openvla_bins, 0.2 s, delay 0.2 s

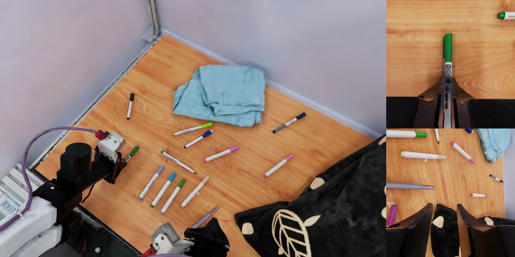R 34 230 584, -11 -52 85, 54 -75 -38, 33. L -221 106 784, 46 -32 83, 83 50 -27, 9. Camera 772, -1 -43 -90

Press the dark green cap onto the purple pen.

128 128 128 128 128 128 93 128 129 129 128 128 128 0
